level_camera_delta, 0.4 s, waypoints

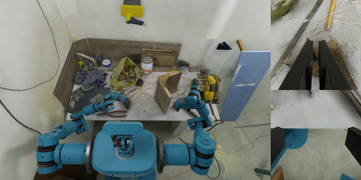R 370 1163 540, -2 100 -1, 100 2 0, 72. L -92 1224 689, 33 83 46, 88 -8 -48, 6. Camera 1294, 0 85 53, 100 0 0

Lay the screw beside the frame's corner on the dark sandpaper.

R500500500 L350512534487474512494
